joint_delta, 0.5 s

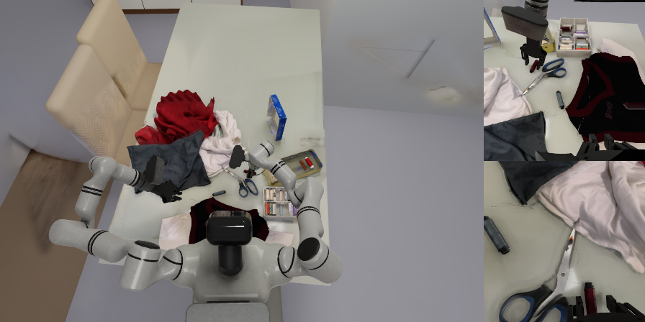R joints 65 109 -104 -54 -138 -80 145, 465 -77 22, 25 11 -96, 93 -29 21, 39. L joints -24 -64 92 88 73 93 -111, 291 214 162, 0 -57 -82, -100 0 0, 16. Camera -130 -32 1221, 47 -1 -88, -2 -100 0

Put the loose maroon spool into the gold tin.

R500506498508497508498482 L500500500500500500500501
